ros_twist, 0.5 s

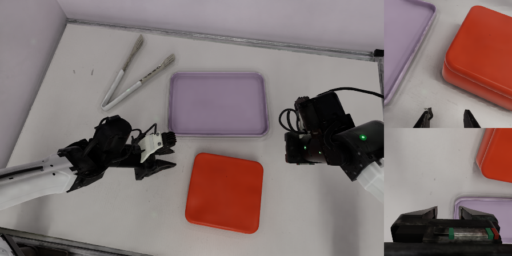R 352 -225 146, 29 4 -96, -16 99 -1, 30. L 299 80 77, 23 -78 -58, -93 -36 12, 30. Camera 131 -14 758, 36 7 -93, 15 -99 -1

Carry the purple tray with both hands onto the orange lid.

right_twist: {linear: {x: 0.222, y: 0.031, z: -0.040}, angular: {x: 0.03, y: -0.16, z: -0.04}}
right_gripper: {position: 0.030}
left_twist: {linear: {x: 0.190, y: 0.046, z: 0.010}, angular: {x: 0.32, y: 0.34, z: 1.23}}
left_gripper: {position: 0.030}
